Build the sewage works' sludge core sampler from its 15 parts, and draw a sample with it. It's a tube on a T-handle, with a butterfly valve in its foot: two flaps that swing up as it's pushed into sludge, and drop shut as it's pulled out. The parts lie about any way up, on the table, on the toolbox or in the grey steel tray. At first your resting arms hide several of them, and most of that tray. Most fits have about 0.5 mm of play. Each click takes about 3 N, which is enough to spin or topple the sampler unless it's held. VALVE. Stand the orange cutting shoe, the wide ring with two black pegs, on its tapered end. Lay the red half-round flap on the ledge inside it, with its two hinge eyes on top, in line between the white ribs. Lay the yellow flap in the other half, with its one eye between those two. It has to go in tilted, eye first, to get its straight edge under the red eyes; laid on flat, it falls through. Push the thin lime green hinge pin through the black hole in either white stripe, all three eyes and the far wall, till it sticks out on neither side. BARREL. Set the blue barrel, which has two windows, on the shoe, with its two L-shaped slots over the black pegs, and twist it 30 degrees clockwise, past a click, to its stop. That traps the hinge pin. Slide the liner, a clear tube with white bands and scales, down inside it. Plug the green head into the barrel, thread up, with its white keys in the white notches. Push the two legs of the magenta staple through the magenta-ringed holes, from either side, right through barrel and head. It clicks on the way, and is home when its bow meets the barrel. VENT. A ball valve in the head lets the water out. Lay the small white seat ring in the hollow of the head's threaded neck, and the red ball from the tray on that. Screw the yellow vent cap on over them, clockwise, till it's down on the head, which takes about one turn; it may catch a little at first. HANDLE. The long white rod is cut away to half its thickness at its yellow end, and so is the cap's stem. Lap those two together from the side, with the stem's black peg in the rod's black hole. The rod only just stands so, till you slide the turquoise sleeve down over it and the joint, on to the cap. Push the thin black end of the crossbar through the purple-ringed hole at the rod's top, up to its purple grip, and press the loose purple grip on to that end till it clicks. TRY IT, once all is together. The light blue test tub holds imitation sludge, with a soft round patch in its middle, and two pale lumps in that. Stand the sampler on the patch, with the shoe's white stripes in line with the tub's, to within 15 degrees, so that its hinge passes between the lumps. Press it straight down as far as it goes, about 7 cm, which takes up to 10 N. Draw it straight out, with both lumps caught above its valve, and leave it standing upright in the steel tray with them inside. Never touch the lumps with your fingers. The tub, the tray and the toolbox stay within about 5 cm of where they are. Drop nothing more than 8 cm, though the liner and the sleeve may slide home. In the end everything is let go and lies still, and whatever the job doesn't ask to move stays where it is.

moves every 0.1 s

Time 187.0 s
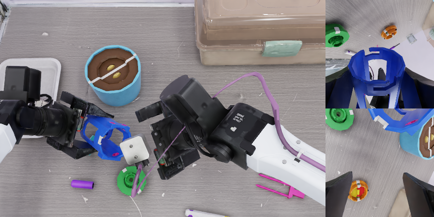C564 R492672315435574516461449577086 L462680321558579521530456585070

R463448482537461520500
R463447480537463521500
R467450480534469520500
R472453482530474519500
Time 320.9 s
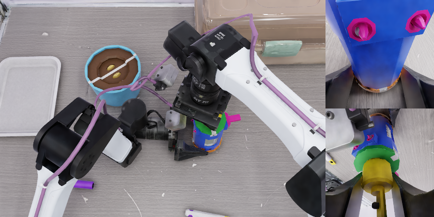C564 R522678326494600503539499592043 L523709328600503496496497400076

R494496500501500503490
R495496499501500503490
R495496499501500503490
R495496500501500503490
R495496499501500503490
R495496499501500503490
R496496500
R496497499
R496497500
R496497500
R497497500
R497497500
R498497500
R499497500
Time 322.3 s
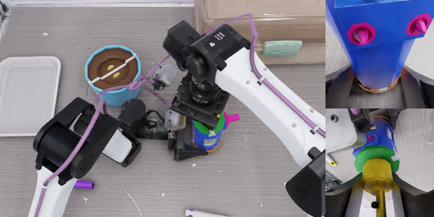C564 R520678326492600504539500592043 L522709328600503495496497400076

R499498500
R500498500
R501498500
R502498500
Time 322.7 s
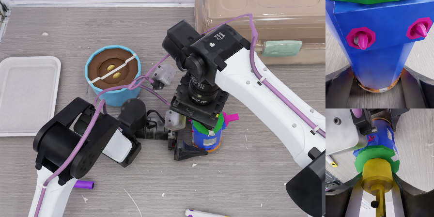C564 R520677326491600504538500592043 L522709328600503495495497400076

R503498500
R503498500
R503498499
R501500500500516500490
R500501501501531500490
R500501502501549500490
R501502503501562500490
